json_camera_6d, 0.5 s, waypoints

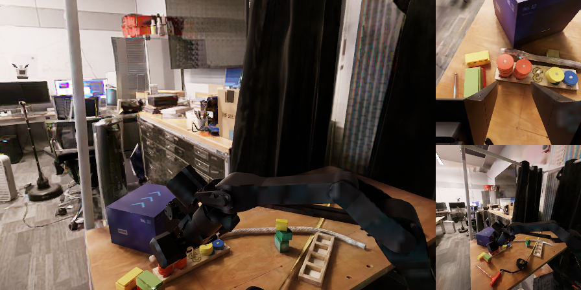R -82 242 642, -42 63 66, 73 -20 65, 46. Camera 506, -2 -96 -27
{"arm": {"position": [-0.082, 0.242, 0.642], "rotation": [-0.538, -0.755, 0.376, 0.731, -0.195, 0.654], "gripper": 0.046}}

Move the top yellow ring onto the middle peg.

{"arm": {"position": [-0.045, 0.243, 0.627], "rotation": [-0.507, -0.782, 0.363, 0.748, -0.190, 0.636], "gripper": 0.046}}
